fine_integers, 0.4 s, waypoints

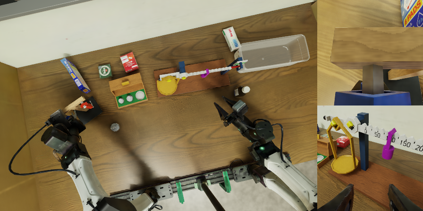R 352 -125 194, 87 45 -23, 46 -89 0, 37. L 429 519 131, 66 27 -70, 38 -93 0, 14. Camera 330 135 935, 9 -1 -100, -22 -97 -1
35187,-12550,19443,-21895,-5367,-17425,3695,42860,51868,13071,-27137,-5319,-11391,1380

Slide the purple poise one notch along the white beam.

35163,-12541,19443,-21894,-5382,-17412,3654,42989,51906,12907,-27108,-5193,-11402,0
